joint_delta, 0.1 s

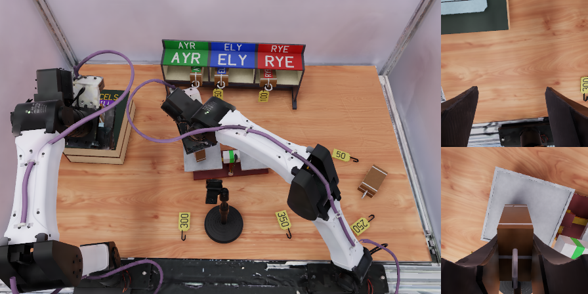R joints 54 127 123 -61 15 30, 317 90 149, 46 18 -87, 38 -93 0, 28. L joints 7 73 81 -69 7 12, 267 329 247, 50 -5 -86, -12 -99 -1, 74. Camera -164 16 965, 50 1 -86, 2 -100 0

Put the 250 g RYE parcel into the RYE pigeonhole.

R501492538450501501487 L500500500500500500499
